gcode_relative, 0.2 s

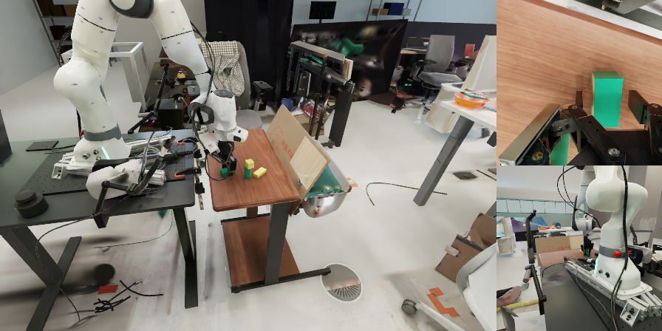R 480 -92 23, 0 0 -100, -35 94 0, 57. Camera 433 -955 668, 13 80 -58, 99 -15 1

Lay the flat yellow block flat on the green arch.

G91 G1 X-1.6 Y0.5 Z13.9 A0.0 B0.0 C0.0 S57.6
